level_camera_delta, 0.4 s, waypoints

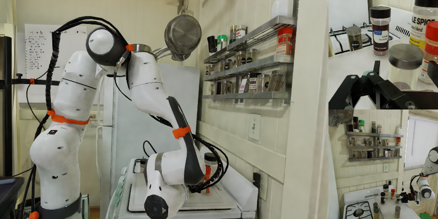R 133 355 702, 40 21 89, 91 0 -41, 71. Camera 484, 0 7 100, 100 -6 0

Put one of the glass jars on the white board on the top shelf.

R500500500500501500460
